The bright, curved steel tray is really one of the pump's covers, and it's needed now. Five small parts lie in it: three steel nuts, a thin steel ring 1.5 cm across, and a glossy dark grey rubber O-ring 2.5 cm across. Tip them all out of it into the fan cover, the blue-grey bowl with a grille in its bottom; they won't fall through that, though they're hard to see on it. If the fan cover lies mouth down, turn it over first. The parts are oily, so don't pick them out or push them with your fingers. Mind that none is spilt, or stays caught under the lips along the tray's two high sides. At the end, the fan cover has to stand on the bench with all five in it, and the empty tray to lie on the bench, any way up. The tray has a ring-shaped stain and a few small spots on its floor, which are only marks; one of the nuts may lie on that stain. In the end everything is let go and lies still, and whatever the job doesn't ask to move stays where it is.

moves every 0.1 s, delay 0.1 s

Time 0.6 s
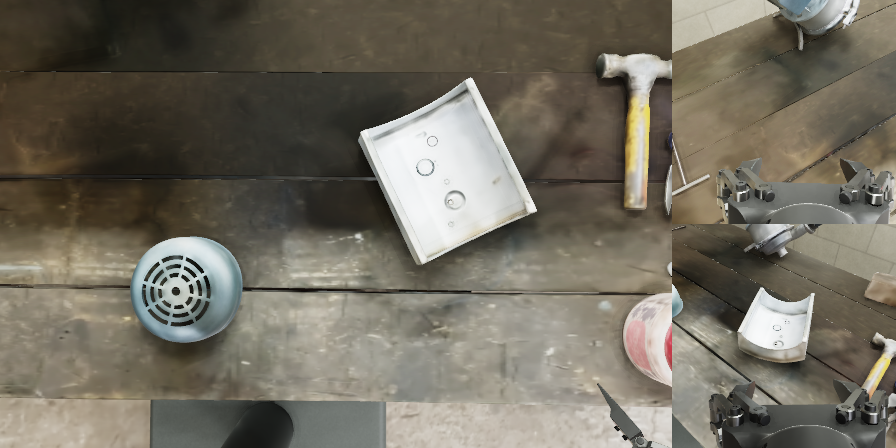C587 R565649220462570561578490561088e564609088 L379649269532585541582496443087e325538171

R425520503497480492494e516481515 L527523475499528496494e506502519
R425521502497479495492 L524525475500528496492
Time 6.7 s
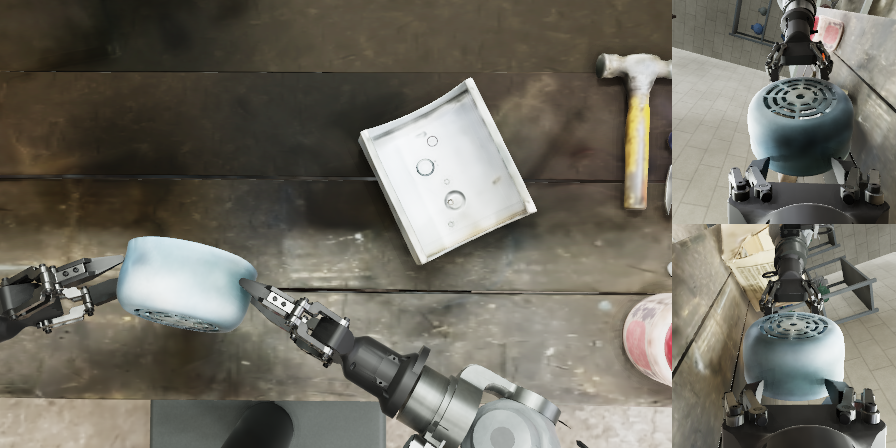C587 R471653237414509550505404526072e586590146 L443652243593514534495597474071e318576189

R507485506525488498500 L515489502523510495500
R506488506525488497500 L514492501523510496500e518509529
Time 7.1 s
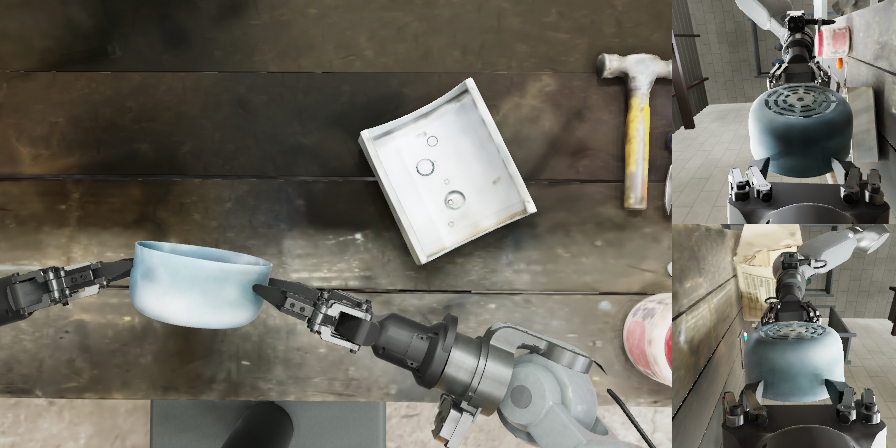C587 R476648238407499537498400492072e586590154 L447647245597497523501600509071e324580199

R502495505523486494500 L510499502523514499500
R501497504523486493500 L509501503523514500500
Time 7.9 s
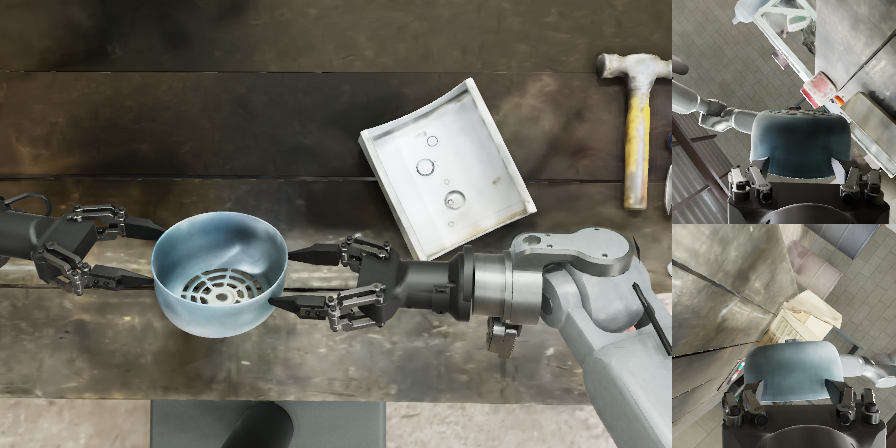C587 R479653239401515504486425435072e582588169 L451652245598501481512574566071e340583214

R495510502520491488500 L503514501523511509500
R495512502519491487500 L503516500523510510500
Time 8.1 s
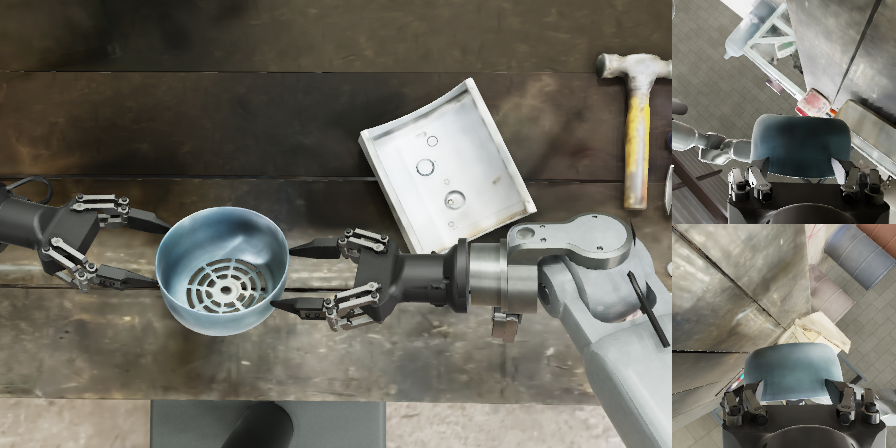C587 R479657239403525500484437424072e582587170 L451656245596510474514563576071e343581217

R495513502519492487500 L503518499522510510500
R495514502519493487500 L503519499521509511500
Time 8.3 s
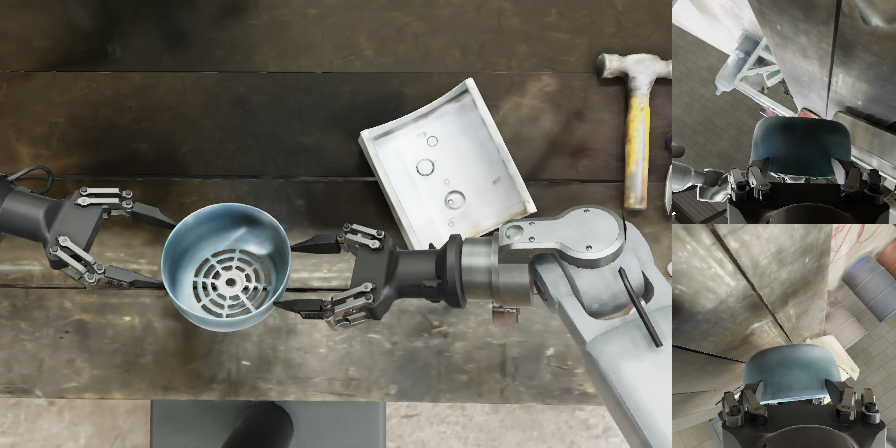C587 R479661239407535498482449416072e582586171 L451660246593522470515550585071e346577218

R495515501519495487500 L503520499521508512500
R495516499518495488500 L503521498521507513500
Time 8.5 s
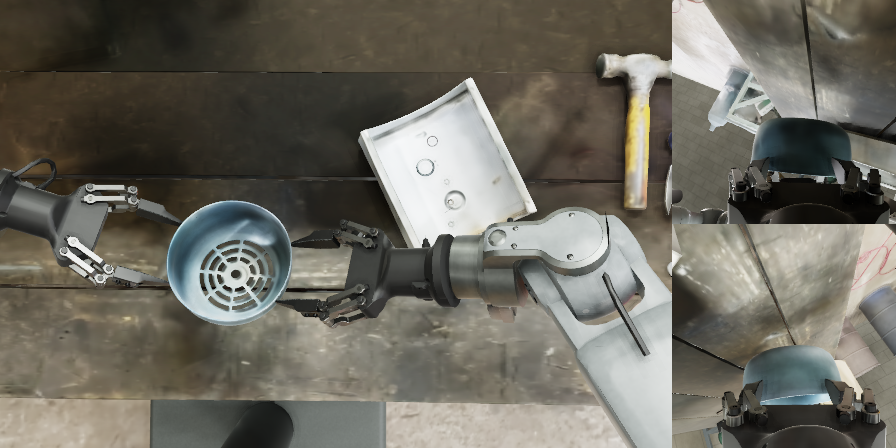C587 R479666240411546500480462410072e582585170 L451665246589535469517537591071e349573219

R495519498517496488500 L503523496521505513500
R495521497516496487500 L503523496520504513500
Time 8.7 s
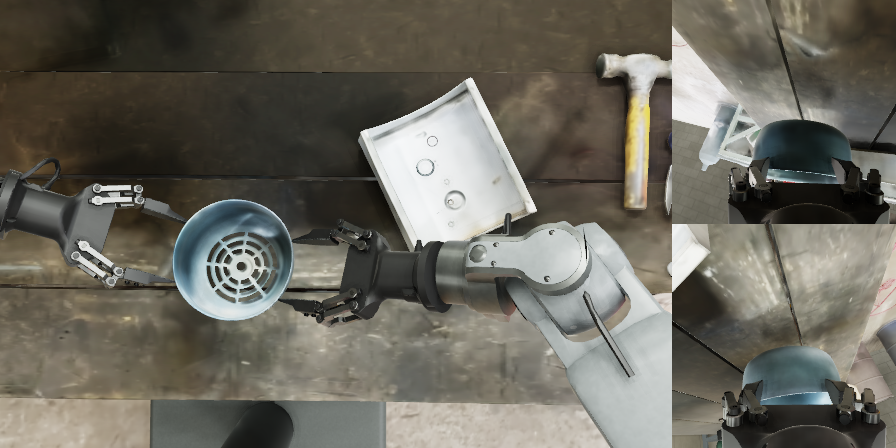C587 R480671241417555504480476405072e582585169 L451670247583548473518524595071e353568220

R495519496513497489500 L503521494516503512500
R495517496511498491500 L503519495513502510500e505489499
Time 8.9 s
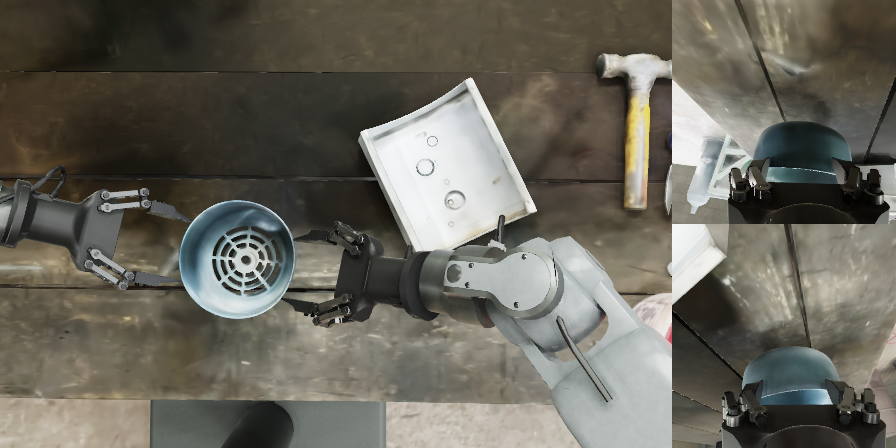C587 R480676241423563509480488403072e583585168 L451676247578559479518511598071e356563220

R495514496508499494500 L503516495509502507500e498499499
R496512497505499497500 L504512495506501503500
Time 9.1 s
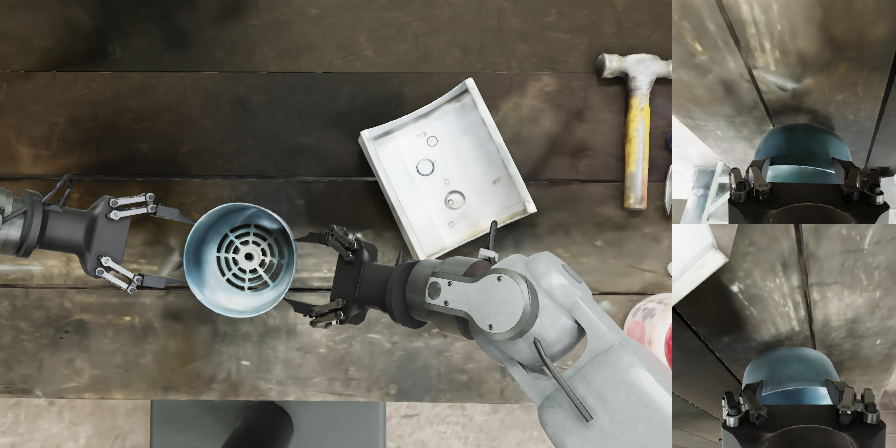C587 R479680241427567513480496402072e583585167 L450680247573567484519504598071e357561220

R496508498 L505507496503500501500
R496506497 L504505495
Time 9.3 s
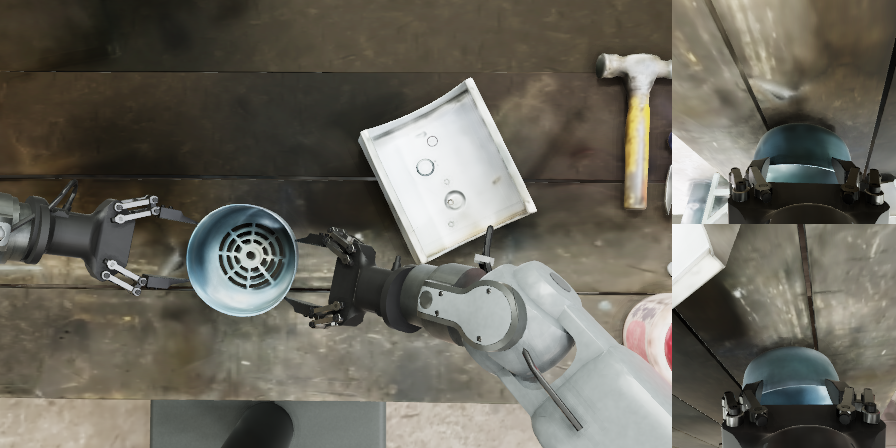C587 R480683241429568515480500402072e583585167 L450682247571569486519500598071e357561220

R496504497 L504505496
R496503498 L504505496
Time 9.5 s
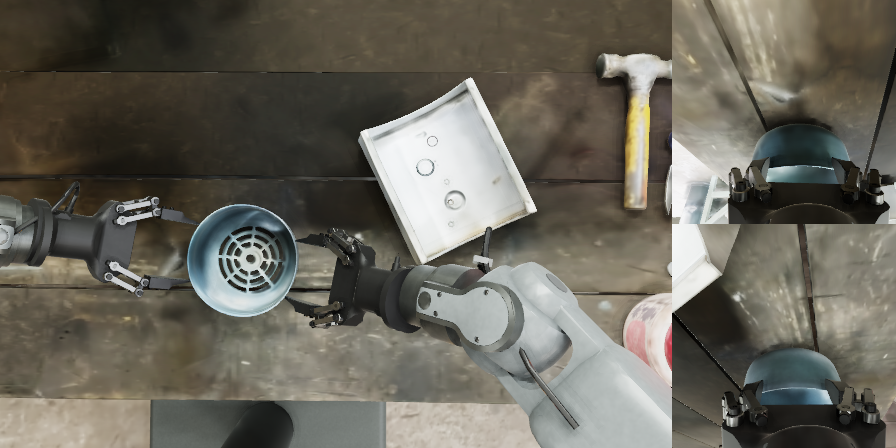C587 R480684241429568515480500402072e583585168 L450684246571569487518500598071e357562220

R495502498 L504504497e495509500
R495502498 L503504497e493510500
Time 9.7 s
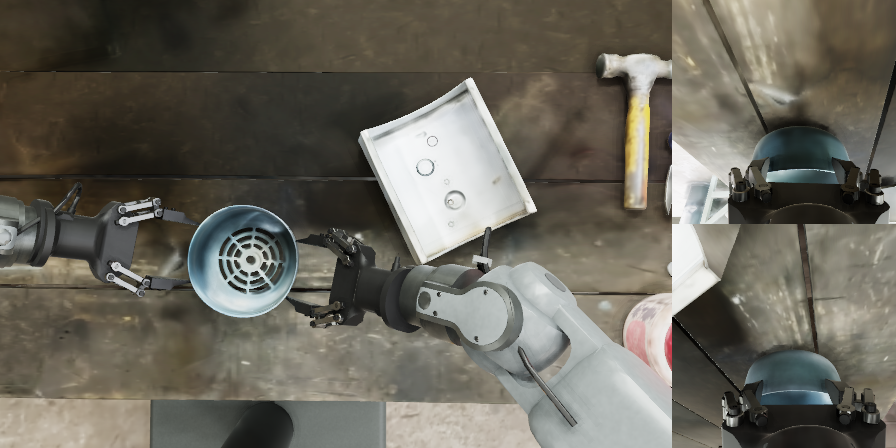C587 R480685241429568515480500402072e582585168 L450685246571569487518500598072e357563221

R496501498 L504501497
R496499498 L504499497
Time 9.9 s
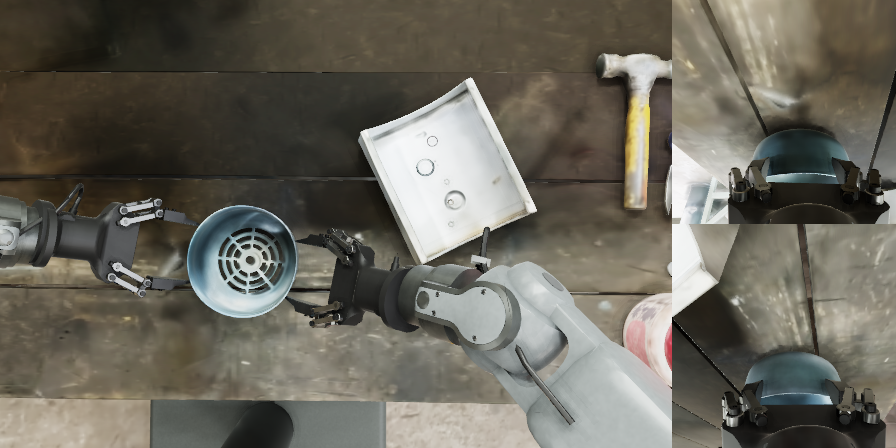C587 R479686240429568515480500402072e582585169 L450686246571569487518500598072e355564220

R496499498 L504498498
R496499498 L504498498
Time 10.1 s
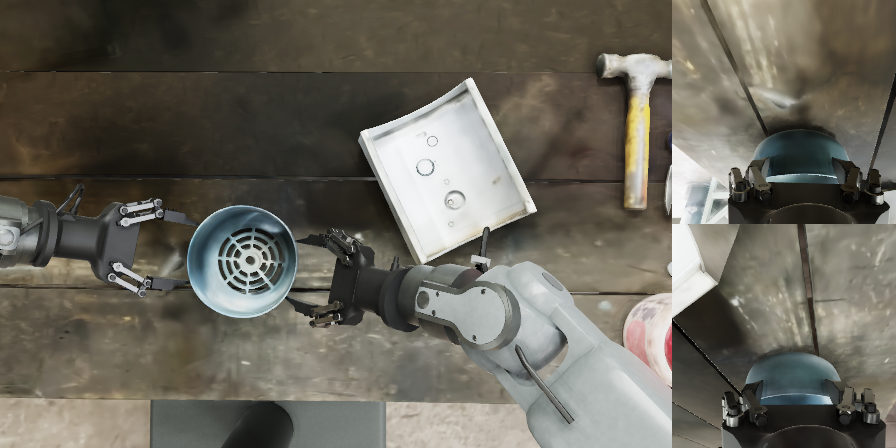C587 R479686240429568515480500402072e582585169 L450686246571569487518500598072e355564220

R496498498 L504498497
R496498498 L504498497
R496498498 L504499498
R497498498 L504499498
R497498498 L504498498
R496498498 L504498497
R496498498 L504498498
R497498498 L504498498
R497498498 L504498498
R506494497 L497497499
R516490495 L491496500
R523477498501506503500 L482493505
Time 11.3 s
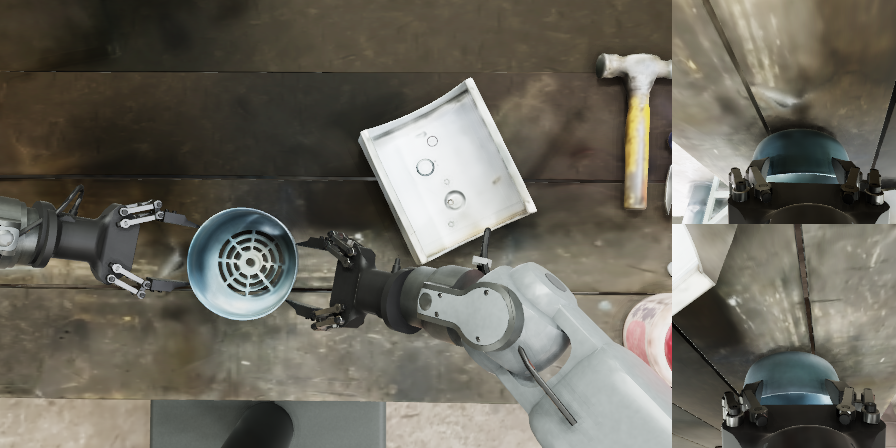C587 R480685239428568513481499402072e583585167 L450685246571568486519500598071e355564220

R525467500502513507500 L476492508
R521463507503523513494 L475490511
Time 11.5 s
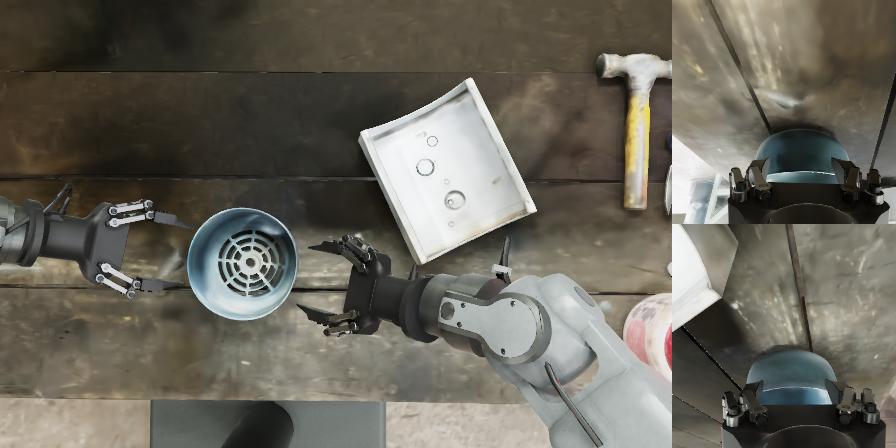C587 R485680238427566517477499403071e585587159 L447683246572568485520501598071e353564219

R520464516502531516494 L477490511
R519473520500534515490 L480489511e484499489
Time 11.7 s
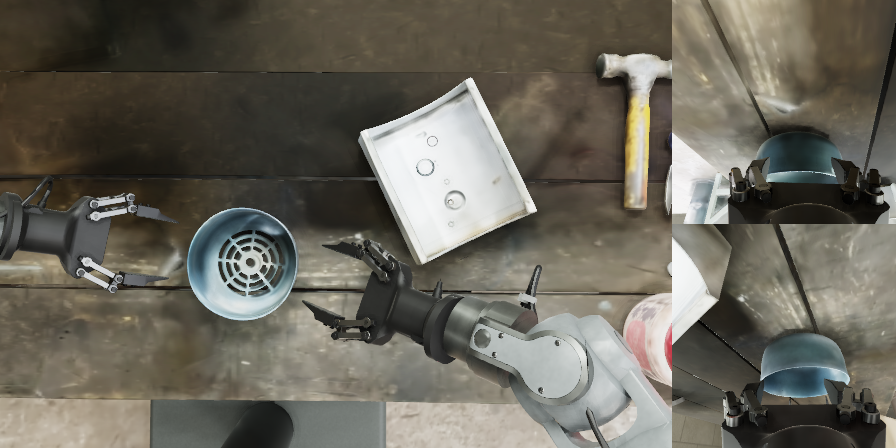C587 R488673240425559531460498408069e586590145 L442681248572568485520501598071e350563217

R517479524500535514493 L482489510e484500489
R514487523497534512489 L484489511
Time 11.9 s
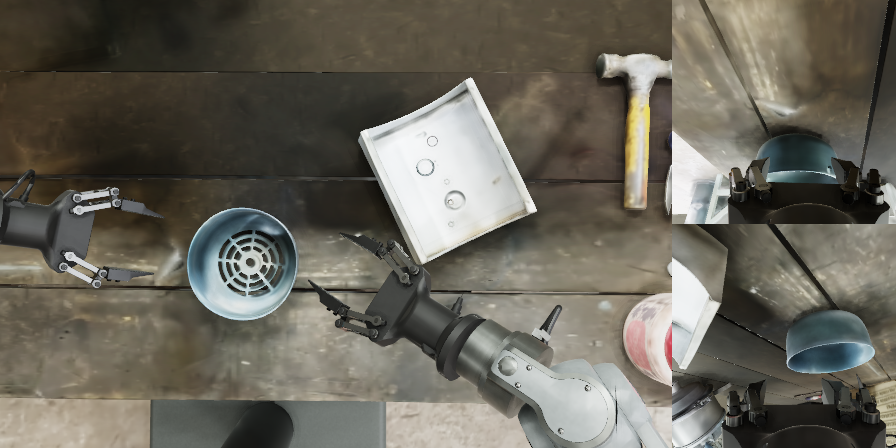C587 R492667246430551550439494421063e586593134 L439679249572568485519501598071e347562215

R512491521495534511492 L485489510
R510492521494533508489 L485490510
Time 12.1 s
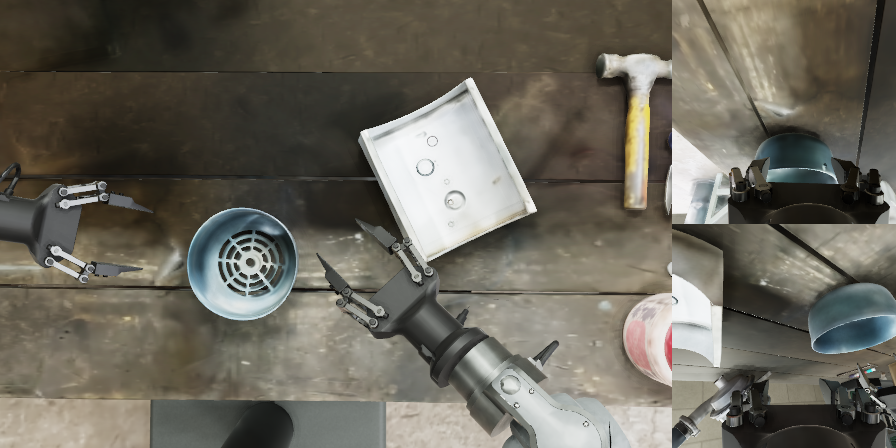C587 R496665252441546566422486440057e585594129 L436677251572568485520501598071e345562213

R507493519492532507492 L485490509
R504492521491532506490 L484491509
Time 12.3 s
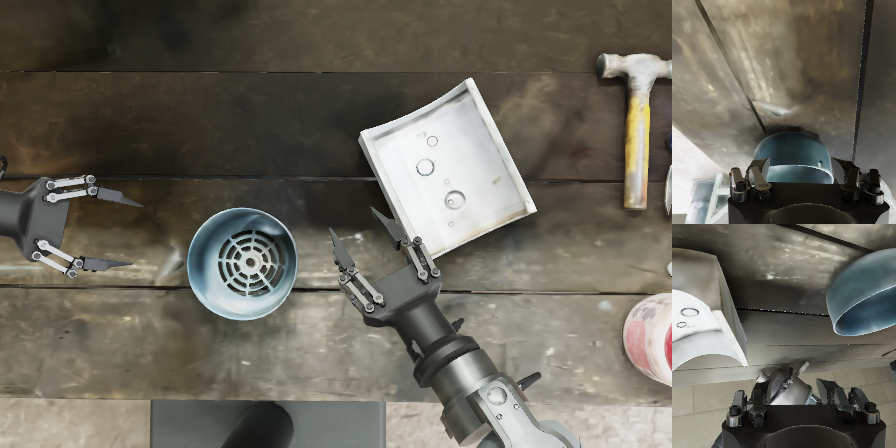C587 R500664257457547577410479463051e585594130 L434675252572568485520500598071e344561212

R501493521489531505493 L485491509e489502492
R497494521488529504491 L485491509e488503491
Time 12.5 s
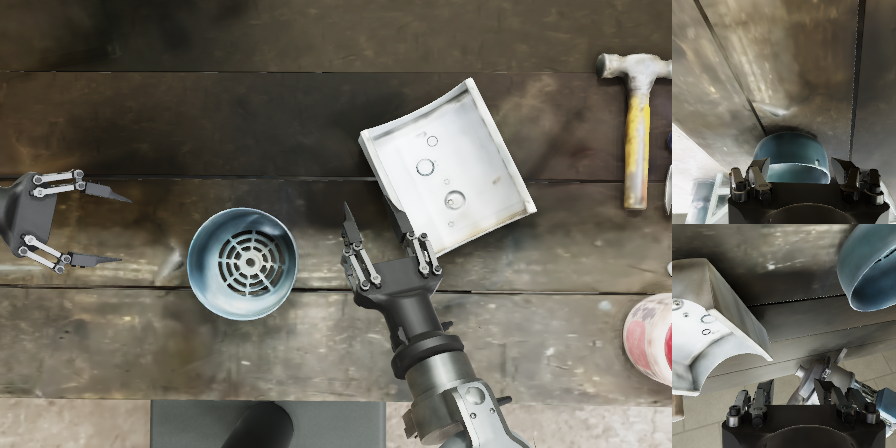C587 R504663261476551583405472490046e586591141 L431673254571568485520501598071e342561211

R496492523487527503494 L486490509
R495491526486526502493 L486491509
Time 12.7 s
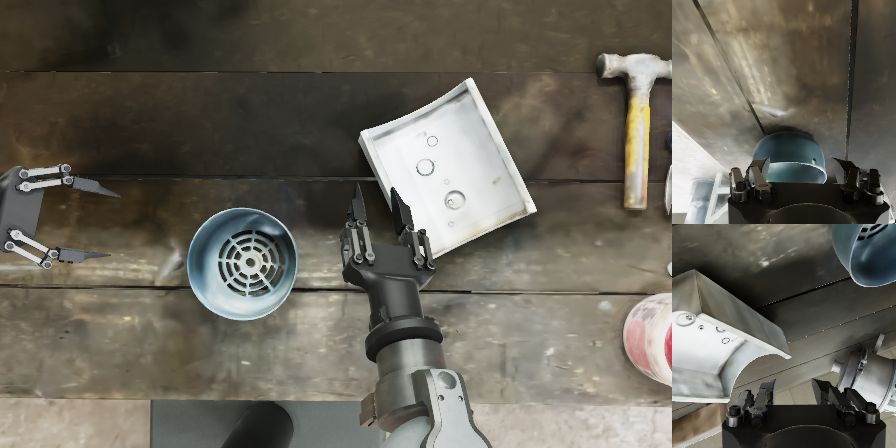C587 R506663265494559580407468516041e584585159 L428672255572568485519501598071e340561210

R498490530485527501495 L485490510
R499490533484527501495 L485489510
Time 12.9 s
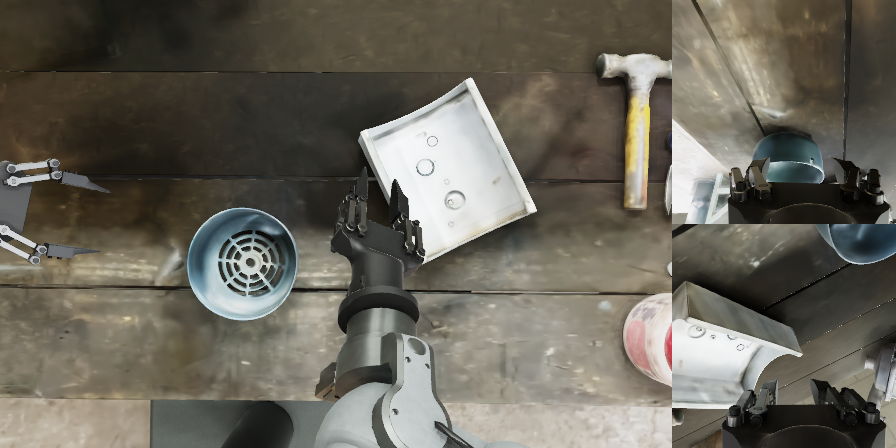C587 R508663268509569572413470540038e579579176 L426670257571568485520501598071e339561209

R501491535483527502500 L484489510
R504496536482526503500 L484490509
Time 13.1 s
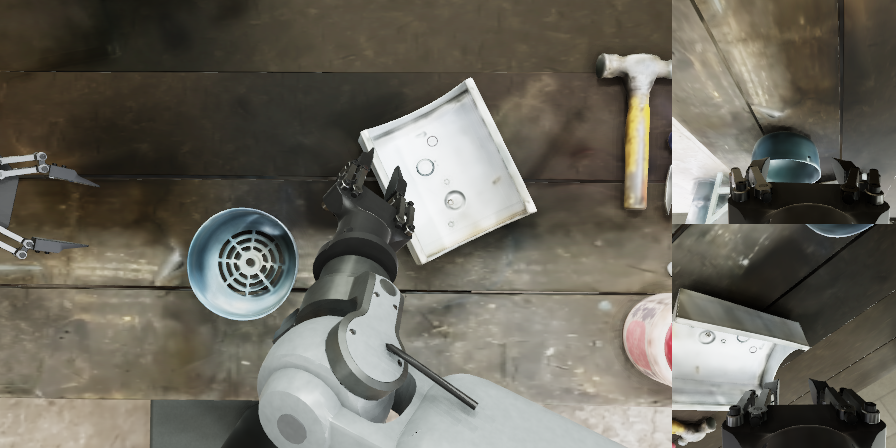C587 R509663273521578559424476560035e571574190 L423668258571568485520501598071e338560208

R506500536481526503500 L483490509
R507507531481523503500 L484490509e491503493
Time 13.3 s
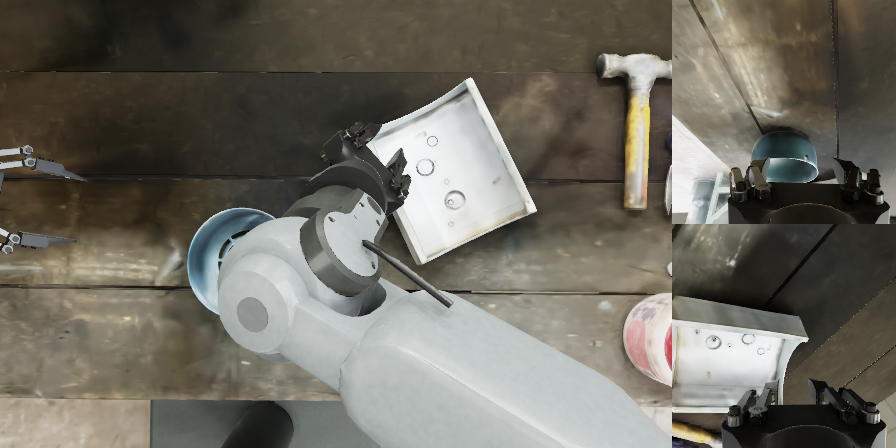C587 R511663279529586542438484577034e563572199 L421666260572568485520501598071e337560207

R506512526483519504500e458491533 L484490510e491504493
R506516516489513503500e469490521 L487492508
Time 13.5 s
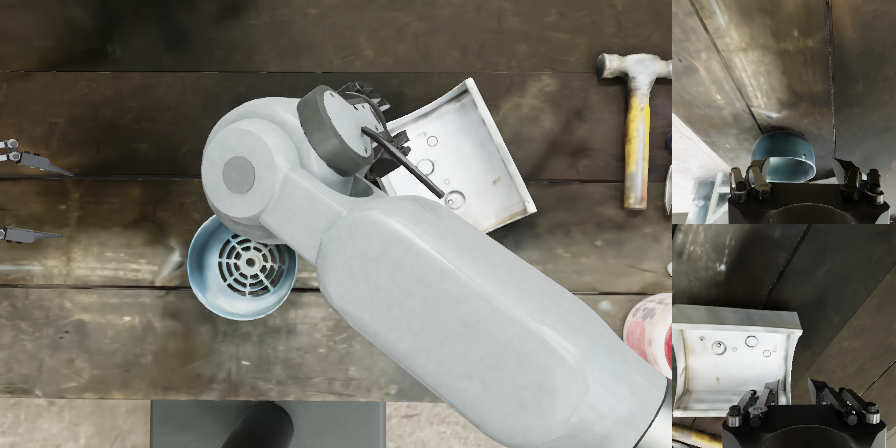C587 R512665283531592524451493587034e556571207 L418664261571568485520501598071e336560205

R508514513495507499500 L489494507
R504509505497502499500 L493496505
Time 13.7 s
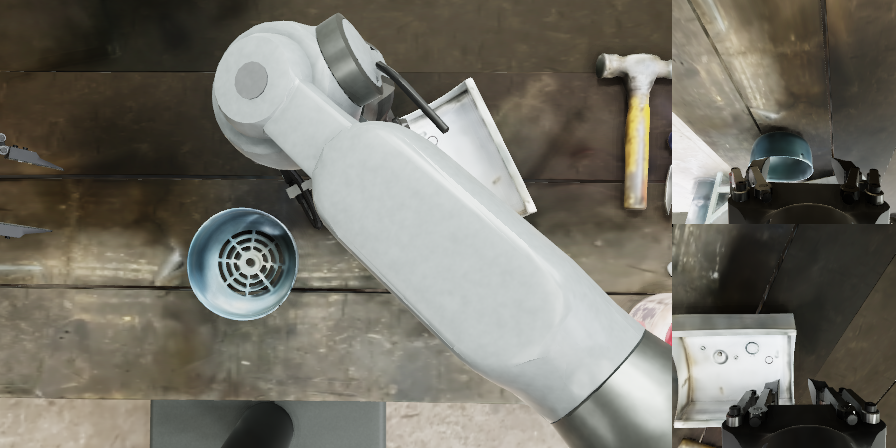C587 R514668286531594516458498591034e551570211 L416662262571568485520501598071e335561205

R502504501 L497497504
L499498501
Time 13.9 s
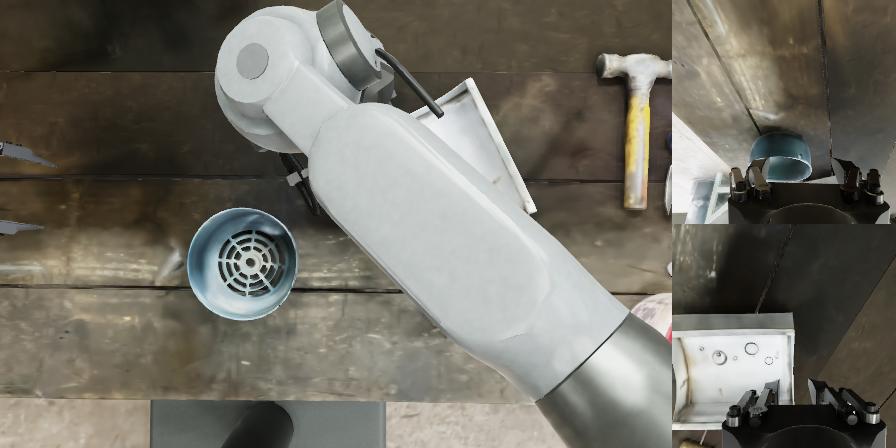C587 R514670287531594514459500591034e549570212 L415662263571569486519501598071e335561204

hold
hold
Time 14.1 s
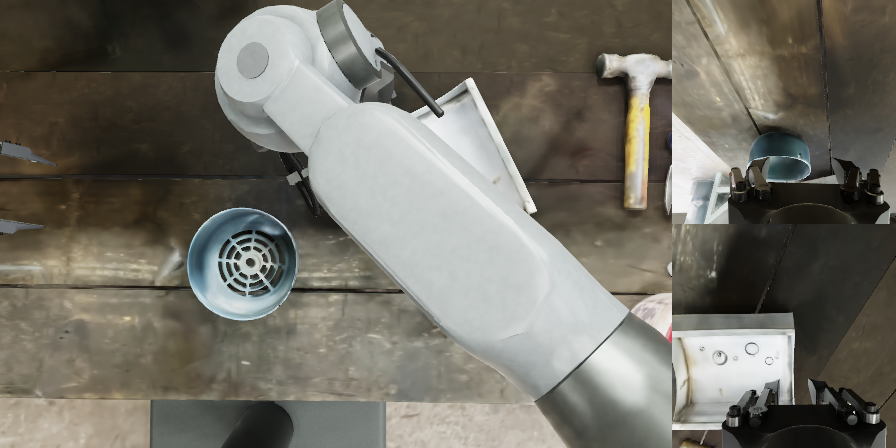C587 R514670287531594514459500591034e549570212 L415661263571569486519500598071e335560204

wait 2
R503510502
R505519503
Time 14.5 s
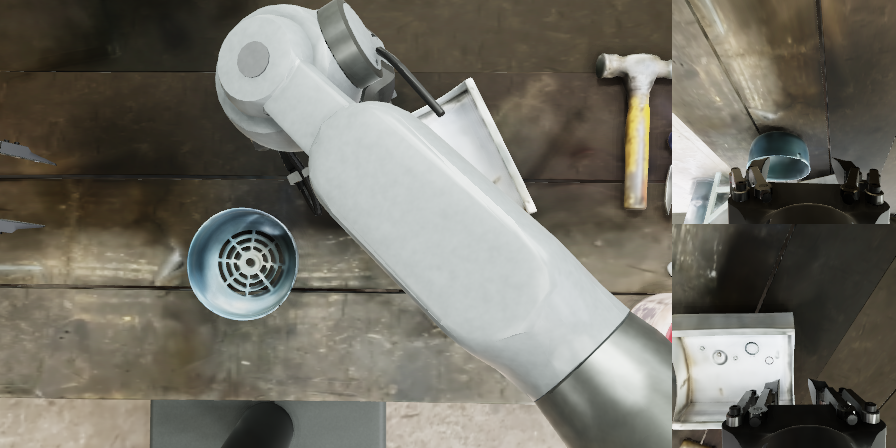C587 R514670287531594514459500591034e549570212 L415661263572568486519500598071e334560204

R509533503
R511542504500499500500e495508505
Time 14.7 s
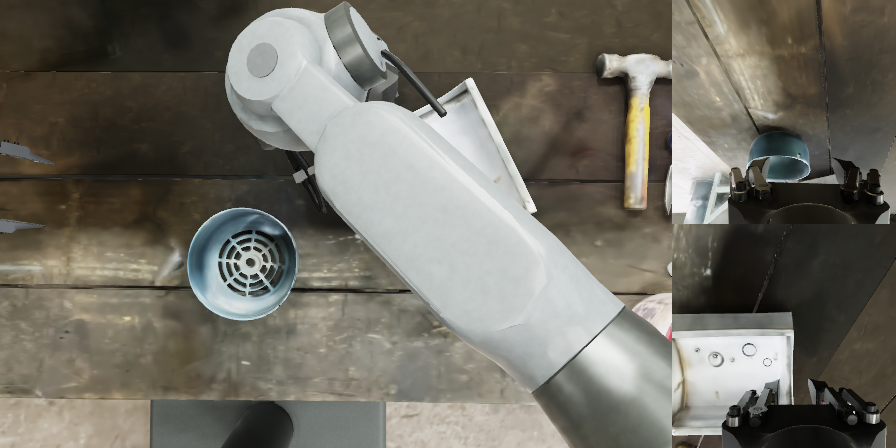C587 R515675288531594514459500591034e549572213 L414661263572568486519500598071e334560204

R513542503e494507505
R514535503
